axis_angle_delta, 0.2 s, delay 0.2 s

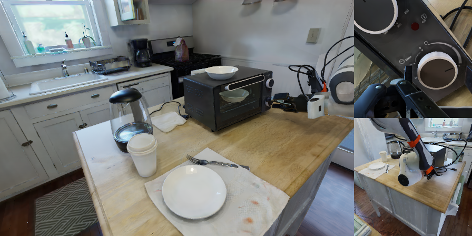R 617 -332 69, 97 -3 -25, -20 -72 -66, 61. Camera 298 463 407, 71 -53 -46, -63 -78 -7

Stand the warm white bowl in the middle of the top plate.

position: -5.7 1.9 4.8; rotation: -0.88 0.24 0.42 18.7; gripper: 6.1
